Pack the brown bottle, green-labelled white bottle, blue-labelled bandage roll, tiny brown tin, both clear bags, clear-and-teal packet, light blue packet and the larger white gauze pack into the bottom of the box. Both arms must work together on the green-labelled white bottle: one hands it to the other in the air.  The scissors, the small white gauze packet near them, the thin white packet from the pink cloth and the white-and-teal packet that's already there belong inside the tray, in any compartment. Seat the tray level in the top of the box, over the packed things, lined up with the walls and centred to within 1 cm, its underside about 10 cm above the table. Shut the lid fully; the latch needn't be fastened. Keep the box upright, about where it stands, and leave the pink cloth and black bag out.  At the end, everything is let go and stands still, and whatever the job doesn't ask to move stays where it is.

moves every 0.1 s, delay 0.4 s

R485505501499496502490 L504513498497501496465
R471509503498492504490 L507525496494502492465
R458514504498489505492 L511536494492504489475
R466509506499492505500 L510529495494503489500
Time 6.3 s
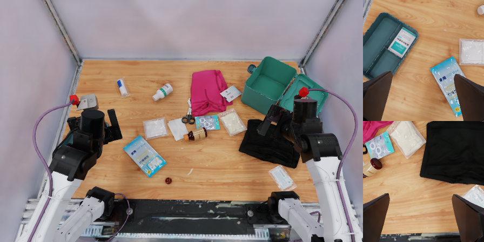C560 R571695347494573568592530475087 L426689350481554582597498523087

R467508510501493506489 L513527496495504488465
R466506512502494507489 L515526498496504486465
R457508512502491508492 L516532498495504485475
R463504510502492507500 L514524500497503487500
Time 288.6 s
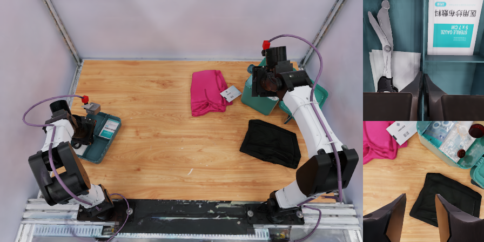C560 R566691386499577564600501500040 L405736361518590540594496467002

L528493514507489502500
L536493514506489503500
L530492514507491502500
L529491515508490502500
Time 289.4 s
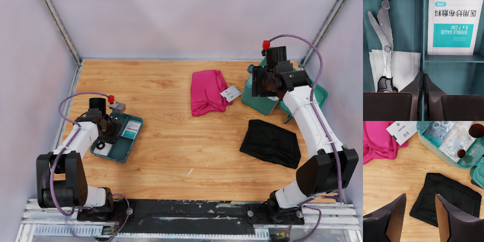C560 R566691386499577564600501500040 L428737362515591538595497470002

L531493520508488500500
L538491523509488501500
L534486525510490500500
L536483529512489499500
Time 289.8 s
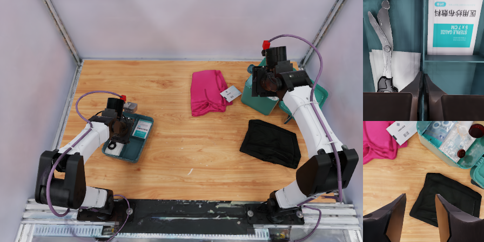C560 R566691386499577564600501500040 L439737361513591538596497472002

L536483529512488498500
L541484528511488499500
L548485526511490498500
L548485526511490498500
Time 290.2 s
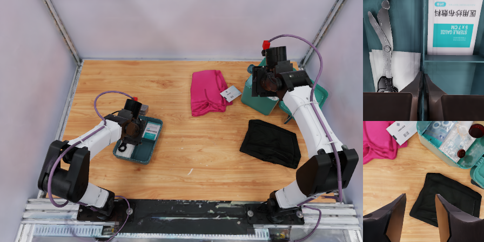C560 R566691386499577564600501500040 L449739361510593536597499476002

L533485524511490498500
L528486522510490499500
L525486520510490499500
L520486520510491499500
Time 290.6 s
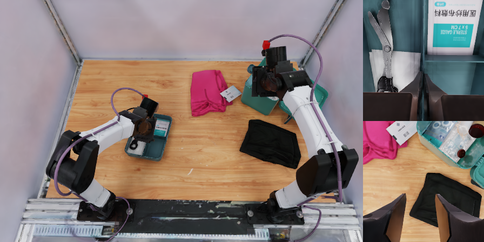C560 R566691386499577564600501500040 L463739364508592538598499480002

L517492517509493499500
L512497515508494499500
L509496516509494499500
L508497518510495499500
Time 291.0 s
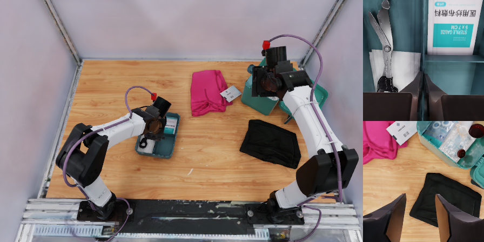C560 R566691386499577564600501500040 L470740366507592539599500484002

L507495519511495498500
L506498517510496498500
L505498515509496499500
L504500513509496499500
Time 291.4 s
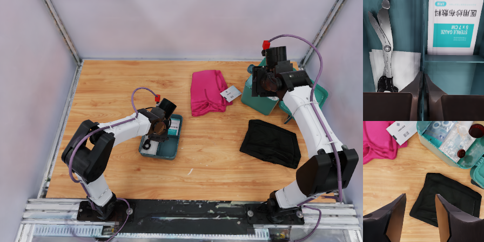C560 R566691386499577564600501500040 L472742365505592538599500485002

L502502511508496499500
L501504510507496500500
L501504508507496500500
L501502507506496500500
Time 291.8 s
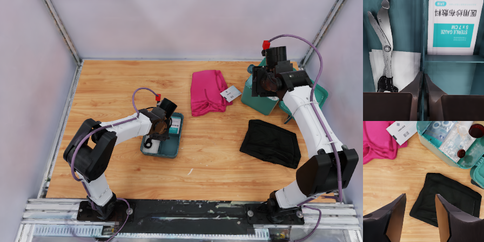C560 R566691386499577564600501500040 L473743367506591540599499486002

L501501506506496500500
L500501506506496500500
L501501506506496500500
L500501507506496500520
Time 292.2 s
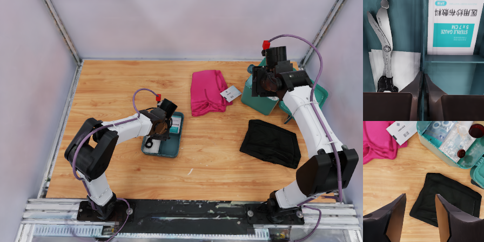C560 R566691386499577564600501500040 L473744368507591542599499486002

L500501507506496500520
L500501506506496500516
L500499505505496500500
L500499505505496500500
L499499505505496501500
L500499505505496501500
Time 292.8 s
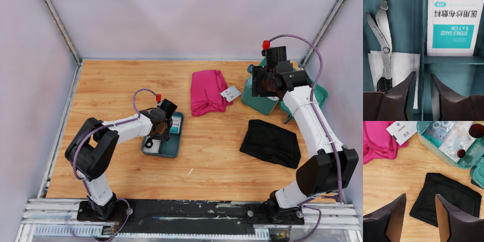C560 R566691386499577564600501500040 L474745369507590542599499486021

L500498505505496501500
L499498505505496501500
L499498505505496501500
L499498505505496501500
L499498505505496500500
L499498505505496501500
L499498504505497501500
L499498504504497501500
L499498503504498500500
L500498503504498500500
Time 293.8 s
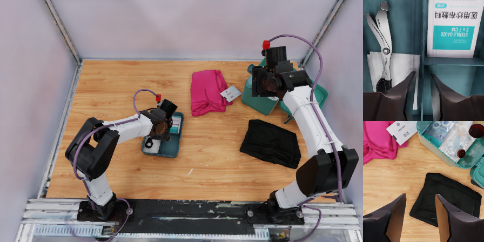C560 R566691386499577564600501501040 L474745369507590543599499487021

L500498503504498500500
L500498503504498500500
L500498503504498500500
L500498503504498500500
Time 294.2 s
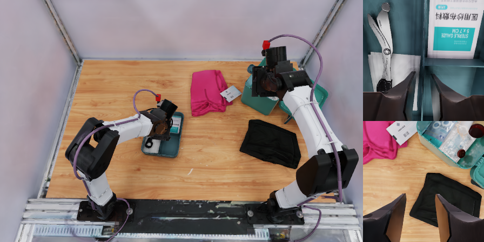C560 R566691386499577564600501501040 L474745369506590543599499487021

L499498503504498500500
L499498503504498500500
L499497503503498500500
L499497503503498500500
L499497502503498500500
L500497502503498500500
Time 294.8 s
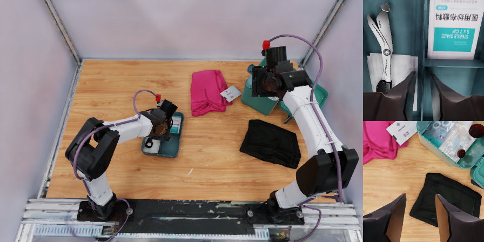C560 R566691386499577564600501501040 L474746369506590544599499487021

L500497502503498500500
L499497503503498500500
L499497502
L499497502
L500497502
L499497502
L499497502
L499497502
L500497502
R487506497500501500496 L497484501503498500500
R473512494 L494471500503499500500
R462517491 L491459499503499500500
R472512494501504500500 L492461499503499500500
R477509497503507501494 L486460498504499500505
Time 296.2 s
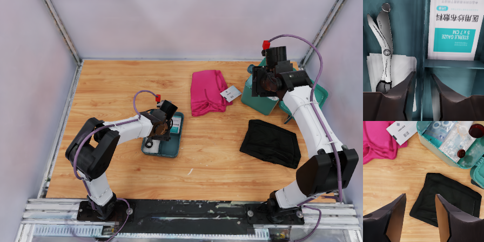C560 R566691386499577564600501501040 L474746369506589545599499488021

R477508498504509501494 L479463497505498500505
R471513496504509500495 L470462494505498501500
R476510497503507500500 L474470494505498501500
R476511499503508500494 L468477489504499502506
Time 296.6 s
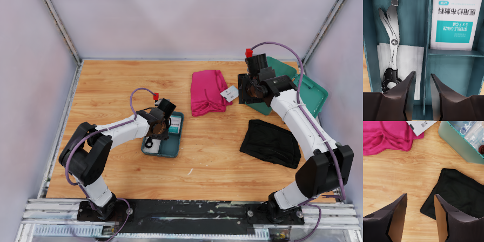C560 R553696383495579562600501506036 L472738368506589546599499488022

R477514500503509500495 L463483485503499503506
R470520499502510500500 L456483482502499504505
R476519498501508499500 L466483487503500503500
R476518499501508500495 L469481487503501502506
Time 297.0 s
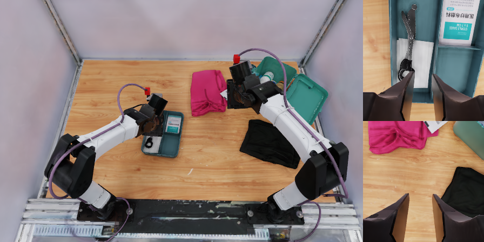C560 R543699380495578563600501506031 L467729367507586551600497491026

R477517499502509500495 L467483485503501502506
R471519498502509499500 L460483481502500502500
R476516498502508499500 L470485484
R475517498502508499500 L473484484502502500500
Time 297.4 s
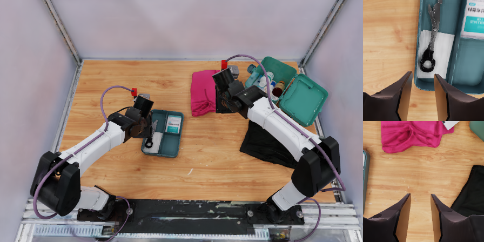C560 R533704378496577563600501504027 L456724364504583555600499494032

R475512501504509500500 L472487483501503501500
R469512501504509500500 L464486480501502501500
R475508502504508500500 L473488483501503500500
R472506503505508501500 L475487483501504500500
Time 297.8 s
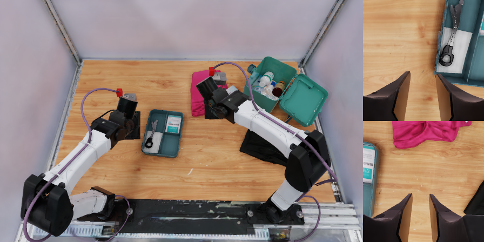C560 R523710375498578562600501503023 L446718361502580559600500497037

R472504504506509501500 L475489482501505500500
R465504504506508502500 L468487480501504500500
R472503504505507501500 L478489483501504500500
R473506502504507500500 L480487484501506500500
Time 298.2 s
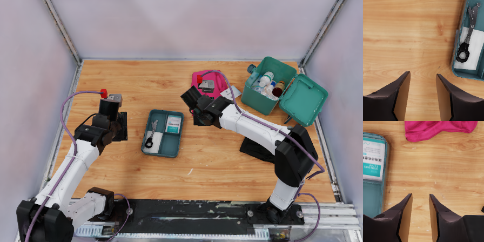C560 R514717372500579561600500501023 L434712358499577563600501500037

R473506503505508500500 L480487484501507499500
R467507502505508500500 L472481483503506499500
R476507499504507499500 L480480488504505499500
R478510497503507498500 L485474491506508499500
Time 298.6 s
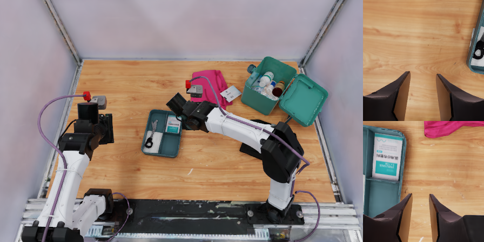C560 R504720371500578562600501499023 L424708354496576565600501504037

R479509499503508498500 L484472492507509499500
R474508500504508498500 L477470491508508499500
R479508499504507497500 L482474493507507499500
R485508497503507496500 L499480499506511499500
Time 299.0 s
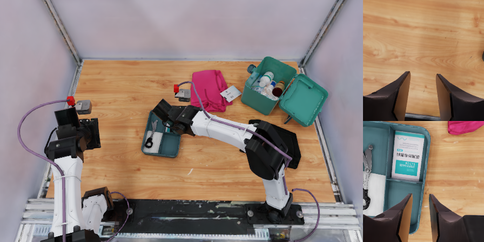C560 R492724370499577564600503498023 L414707349494576565600501508037

R491505500503507496500 L510486503505512499500
R491502503504507497500 L512489504504510499500
R494502502503506497500 L510489504504508499500
R496503501503505496500 L508489504504506499500
